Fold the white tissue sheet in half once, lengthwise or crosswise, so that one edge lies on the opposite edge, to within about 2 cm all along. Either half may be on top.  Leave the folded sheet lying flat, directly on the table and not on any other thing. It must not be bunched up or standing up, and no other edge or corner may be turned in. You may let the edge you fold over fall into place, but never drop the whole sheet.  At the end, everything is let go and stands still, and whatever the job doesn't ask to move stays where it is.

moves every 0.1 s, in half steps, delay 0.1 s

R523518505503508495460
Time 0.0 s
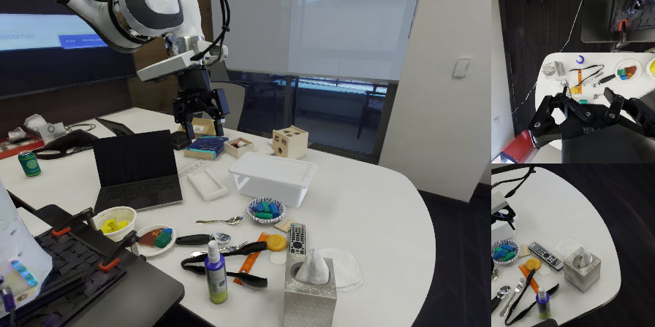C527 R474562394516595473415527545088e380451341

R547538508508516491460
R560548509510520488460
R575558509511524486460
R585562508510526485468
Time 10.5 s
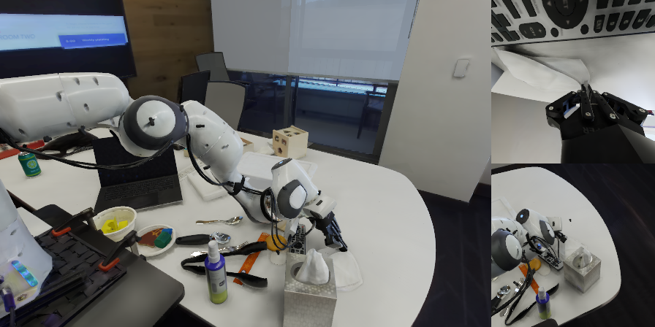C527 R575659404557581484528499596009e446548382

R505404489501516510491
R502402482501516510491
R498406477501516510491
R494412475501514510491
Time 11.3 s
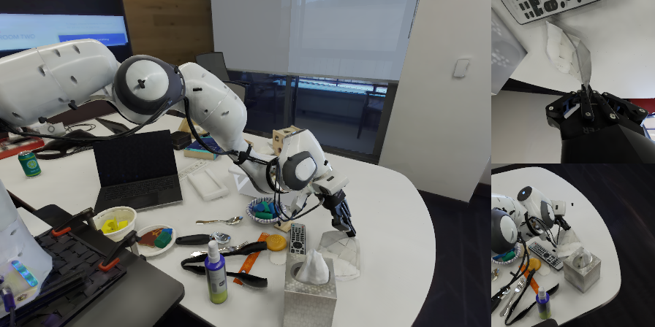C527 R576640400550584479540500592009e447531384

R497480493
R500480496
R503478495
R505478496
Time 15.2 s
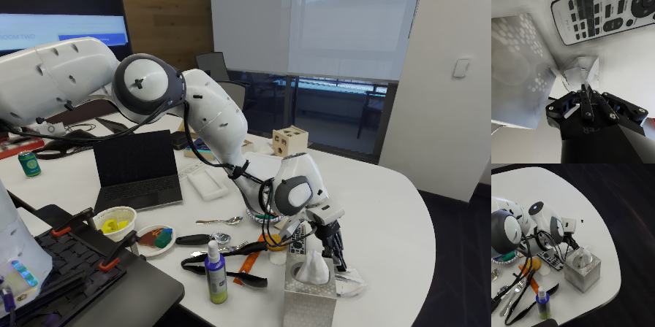C527 R565654380539588471545509589009e448530381

R512502496498504496491
R512500496499504494491
R510500495499504494491
R509500494498504496491
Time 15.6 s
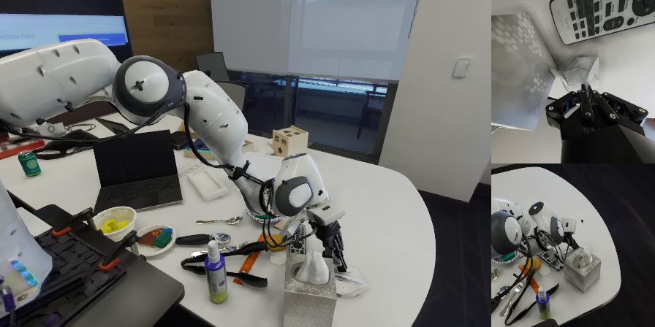C527 R566655380539587471545509589009e448531381

R507500497
hold
hold
hold
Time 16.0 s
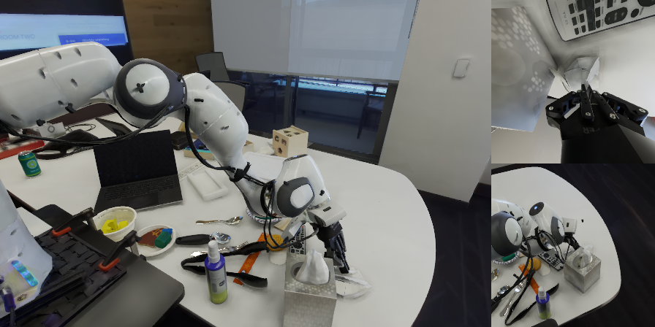C527 R567655380540587470547509588009e448532381

hold
hold
hold
hold
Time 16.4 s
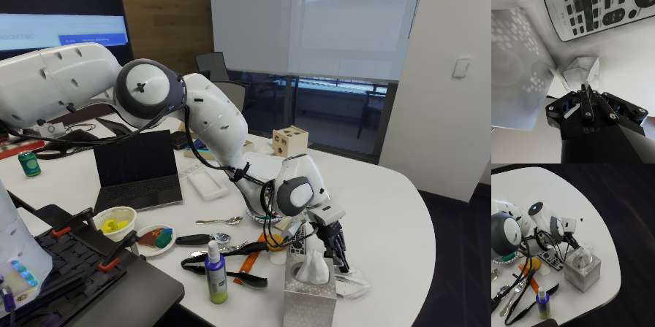C527 R567655380540586469547510588009e448532382

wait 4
R501488506503500499491
R504476512
R510456525505496496491
R516438538506494494491
R519430549506494494491
R518428554506492494491
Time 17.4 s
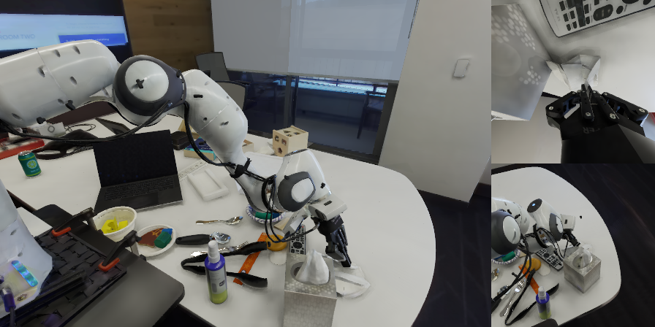C527 R569650383542586471546507588009e447531382

R519438559506492494491
R519450559505492496491
R513466543503494499491
R514478542503494499491
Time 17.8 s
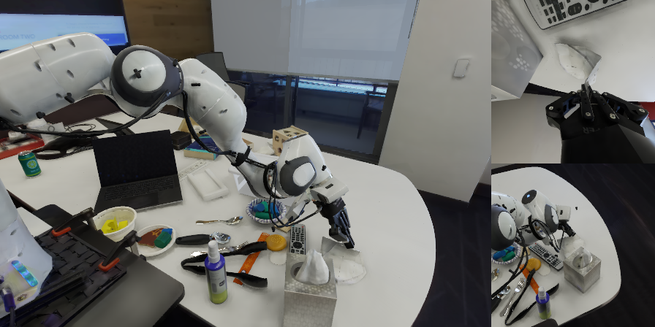C527 R572642392546585474544503590009e446527384

R515484540
R517488541
R516492538
R515498536503496499491
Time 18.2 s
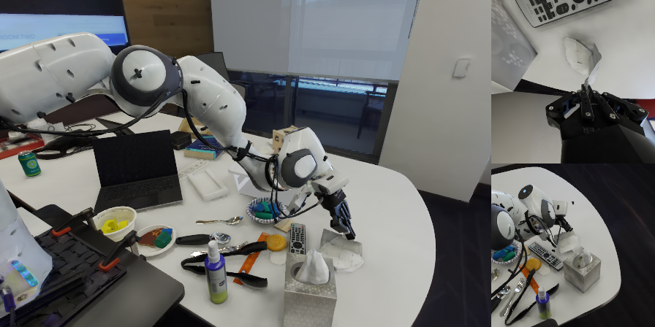C527 R574638396547585475544503590009e446527384

R515504533503494499491
R512506529503494499491
R513506527
R513504527
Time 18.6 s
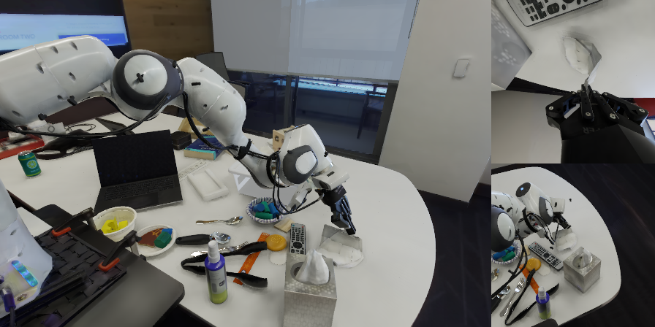C527 R576638400548584476543502590009e446529385

R513502527
R512502522
R509504515
R508506510
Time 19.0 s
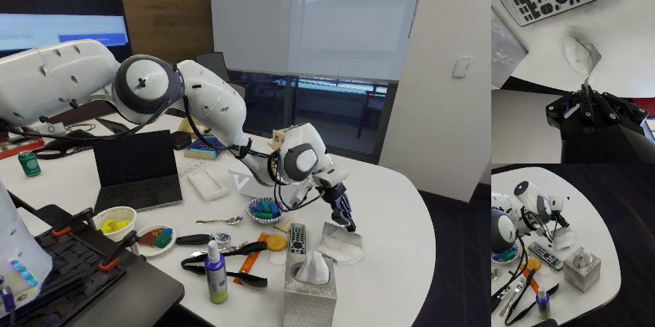C527 R577637403548584476542502591009e446531385

R507506507
R506506506
R507504504
R505504503
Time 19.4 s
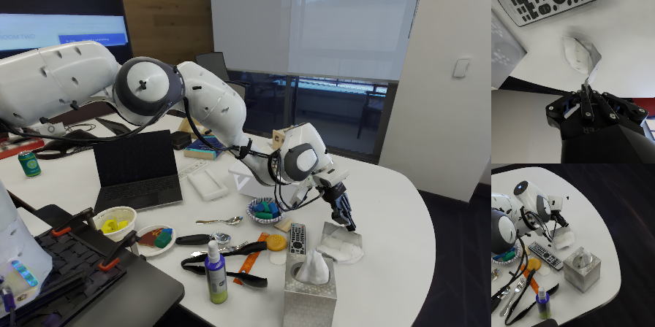C527 R577638404548584476542502591009e446532384

R503502502
hold
hold
hold
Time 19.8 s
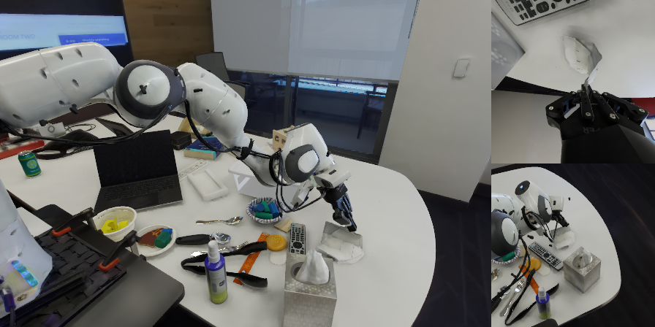C527 R578638404548585477542501591009e447533383

hold
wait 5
R497504493
R495508485
R490516475
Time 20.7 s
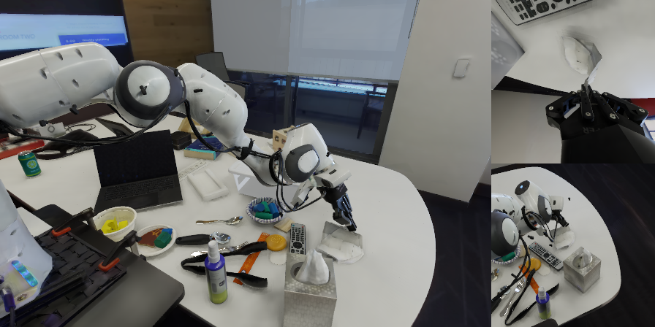C527 R578638404548585478541501591009e447533383

R487522464499502502491
R486524458
R489520458
R491512469
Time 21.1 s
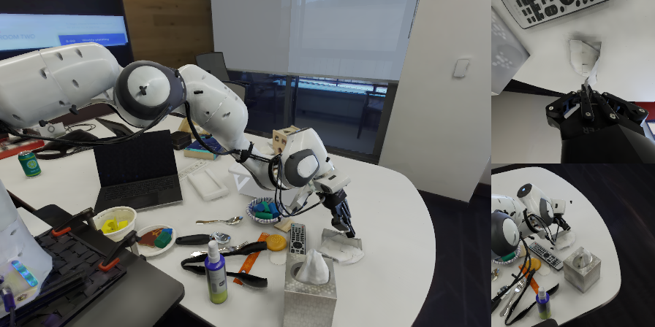C527 R576642400546586476542503591009e447533383

R492508471501500498491
R493504474
R493502474
R495500478
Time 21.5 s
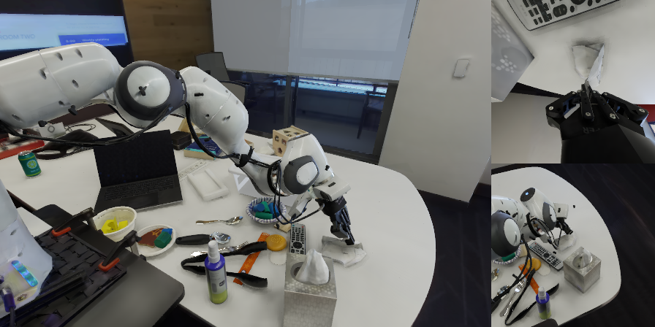C527 R574645396545586475543503590009e447533382

R493498477499500497491
R493496477
R493496477
R495494478
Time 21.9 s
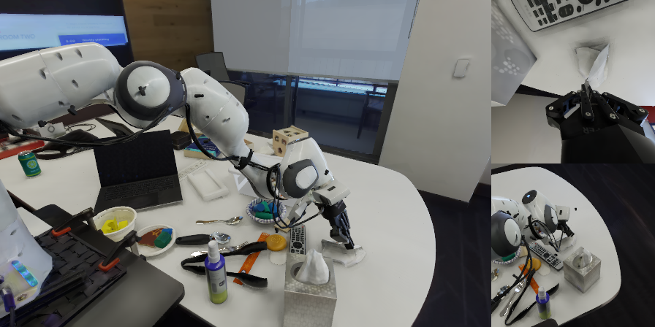C527 R574646393544586475543504590009e448533382

R496492481
R497490486
R499488490
R498486492
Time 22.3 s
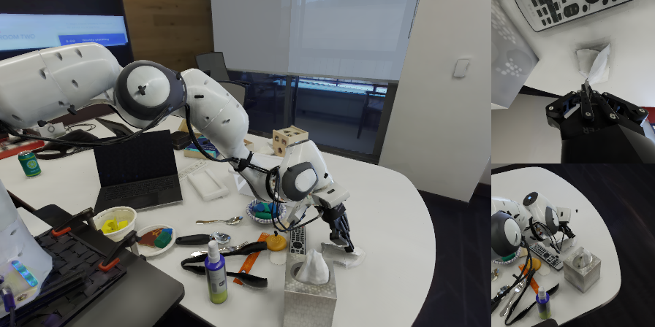C527 R573647392544586475543504590009e448533382

R500486493
R500486493
R498488492
R496490495
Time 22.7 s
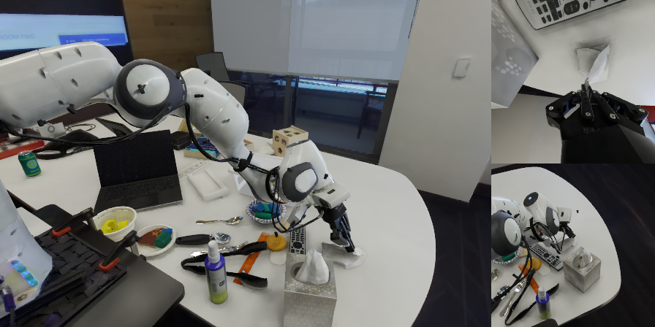C527 R574647391545586475543503590009e448532382

R494494498
R494496501
hold
hold
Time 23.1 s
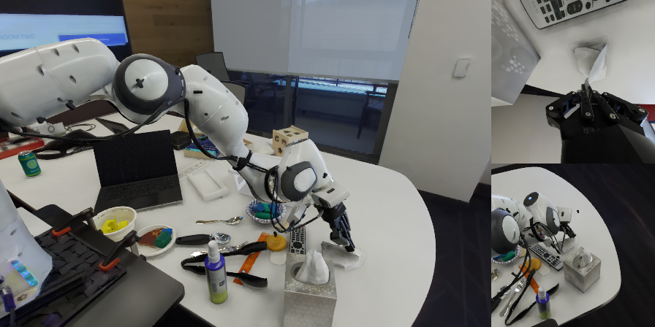C527 R573645391546586475543503590009e447530382

hold
R504502498
R504502498
R504502500
R504502500
R504502500
R504502500
R503508492499502502491
R501512487
R500522474
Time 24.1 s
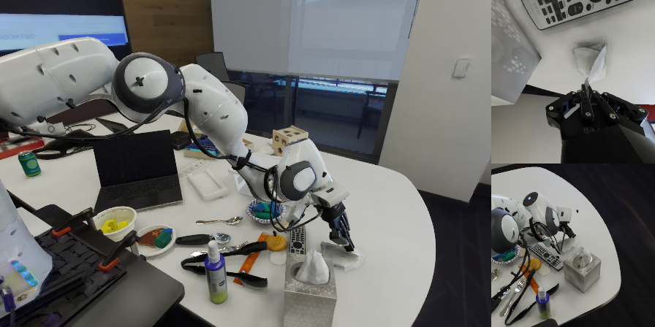C527 R573645391545586475543503590009e447530383

R497532467500502504491
R496530472
R498532477
R498530485
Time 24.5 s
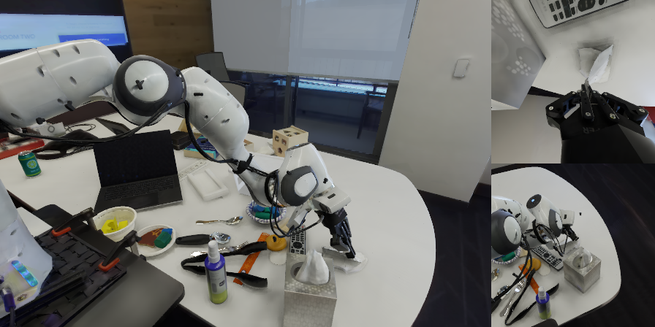C527 R572648386544586474545505589009e448531381

R499530490
R500528496501498503491
R502526497
R504526498
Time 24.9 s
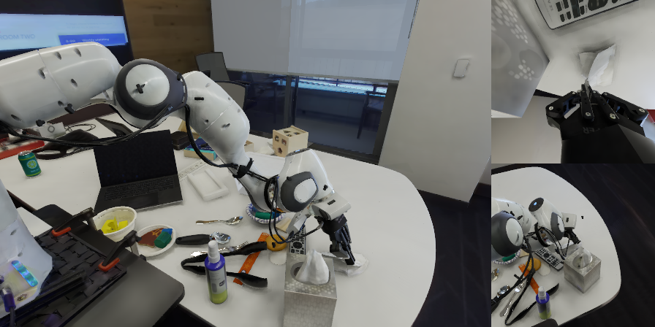C527 R571651383543586473545506589009e448532381

R506526499
R507528497
R507522500
R507518504
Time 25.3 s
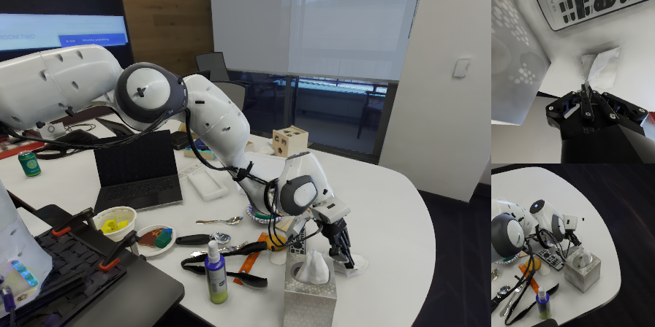C527 R571653382542586472545506589009e449534380

R507514507
R508510510
R508510510
R507510507
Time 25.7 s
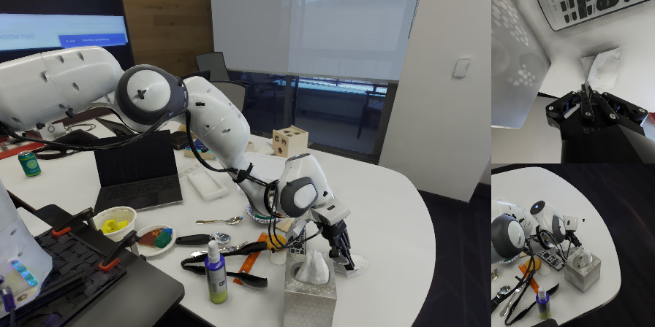C527 R571654382543586472545506589009e449535380

R506510506
R505508503
R503504502
hold
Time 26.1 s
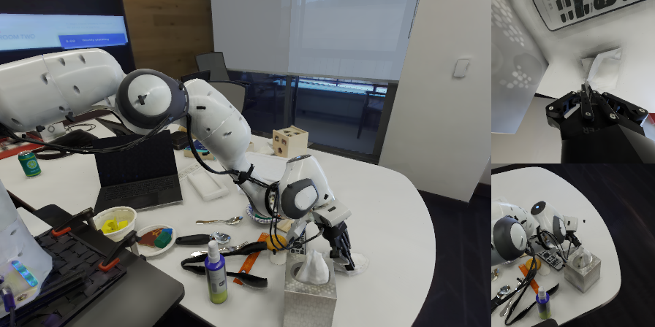C527 R572655382543586474545505589009e449536379

hold
hold
hold
hold
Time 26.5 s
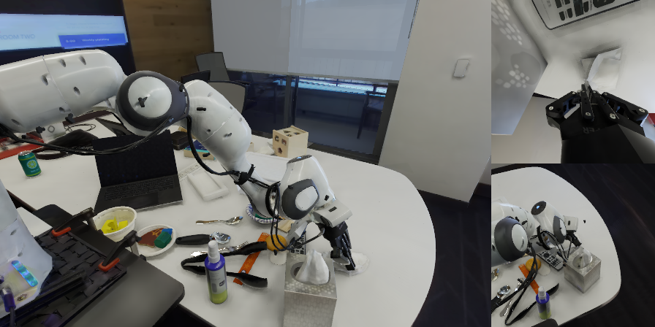C527 R572655383543586474544505590009e449537378

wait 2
R498498499499500502518
R498498499499500502518
R497492501499500502517
R496488502499500502509
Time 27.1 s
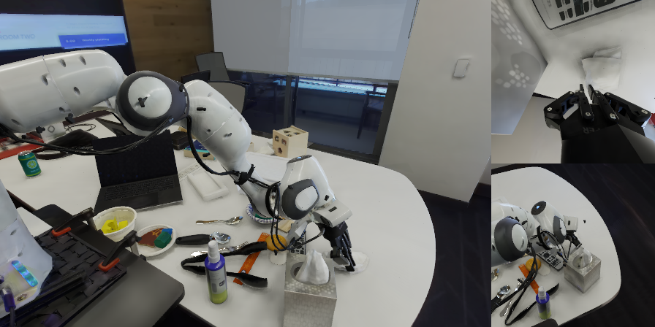C527 R572655383543586474544505590022e449536378

R495464511501500503500
R492440521503500502500
R487406544507500504500
R479382560508500505500
